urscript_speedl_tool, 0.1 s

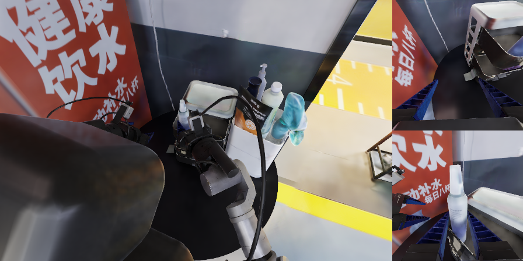R -44 583 483, -46 12 88, 89 1 46, 44. L -221 656 501, 39 58 71, 87 0 -49, 103. Camera 895, 0 80 60, 100 0 0

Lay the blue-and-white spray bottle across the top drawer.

speedl(in_tool([0.000, 0.000, 0.000, 0.00, 0.00, 0.00]), a=5) # right
rq_move(218) # right
speedl(in_tool([0.000, 0.000, 0.000, 0.00, 0.00, 0.00]), a=5) # left
rq_move(0) # left
